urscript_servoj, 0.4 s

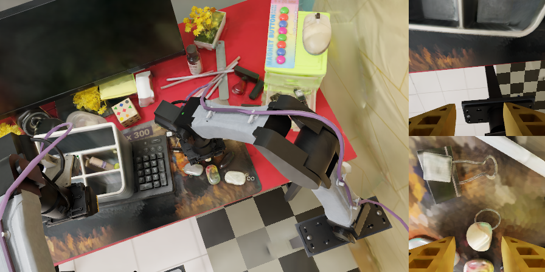R joints 42 120 82 -53 0 41, 285 3 17, -1 0 -100, 1 -100 0, 35. L joints 10 78 76 -89 0 16, 203 288 199, -1 0 -100, -9 -100 0, 36. Camera 0 3 865, 37 -2 -93, -32 -94 -11
servoj([0.7287, 2.0903, 1.4362, -0.9204, -0.0043, 0.7112]) # right
rq_move(158) # right
servoj([0.1830, 1.3551, 1.3180, -1.5476, -0.0039, 0.2708]) # left
rq_move(157) # left

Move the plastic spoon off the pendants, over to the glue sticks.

servoj([0.7234, 2.0154, 1.4172, -0.9360, -0.0029, 0.6866]) # right
rq_move(160) # right
rq_move(155) # left
